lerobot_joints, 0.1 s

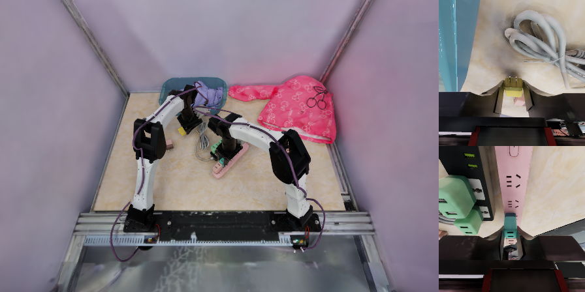R joints 44 117 94 -67 2 87, 260 -16 63, -1 -2 -100, -70 -72 2, 27. L joints -18 139 123 -66 0 40, 464 180 31, 13 -4 -99, -84 -53 -9, 42. Camera -107 -21 856, 49 3 -87, 0 -100 -3
{"right_j1.pos": 43.6, "right_j2.pos": 117.3, "right_j3.pos": 93.9, "right_j4.pos": -67.0, "right_j5.pos": 1.9, "right_j6.pos": 87.5, "right_grip.pos": 31, "left_j1.pos": -17.7, "left_j2.pos": 139.2, "left_j3.pos": 123.3, "left_j4.pos": -65.8, "left_j5.pos": -0.4, "left_j6.pos": 40.2, "left_grip.pos": 49}

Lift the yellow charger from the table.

{"right_j1.pos": 43.4, "right_j2.pos": 119.5, "right_j3.pos": 90.3, "right_j4.pos": -61.6, "right_j5.pos": 2.0, "right_j6.pos": 86.8, "right_grip.pos": 14, "left_j1.pos": -17.0, "left_j2.pos": 138.2, "left_j3.pos": 129.1, "left_j4.pos": -75.3, "left_j5.pos": 4.1, "left_j6.pos": 33.3, "left_grip.pos": 30}
